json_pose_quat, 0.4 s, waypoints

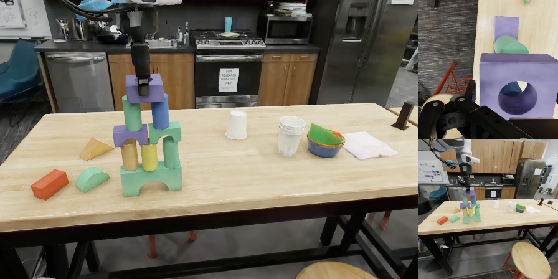R 502 -286 283, -1 0 -100, 94 34 -1, 87. Camera -56 -476 487, 87 7 -50, 9 -100 3
{"arm": {"position": [0.502, -0.286, 0.283], "rotation": [0.002, -0.576, -0.817, 0.003], "gripper": 0.087}}

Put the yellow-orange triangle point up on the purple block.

{"arm": {"position": [0.501, -0.272, 0.330], "gripper": 0.088}}
